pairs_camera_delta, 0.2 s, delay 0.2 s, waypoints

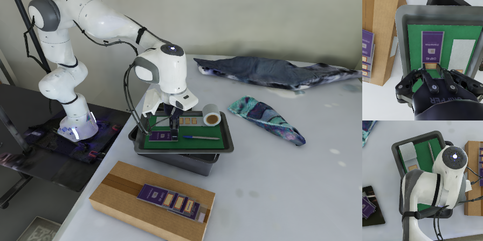R -24 53 840, -1 77 64, 0 -64 77, 39. Camera 714, 0 -77 -64

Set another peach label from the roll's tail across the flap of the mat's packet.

position x=+0 y=+0 z=+0 rotation rx=-0.2 ry=-0.2 rz=+0.2 grip=-19
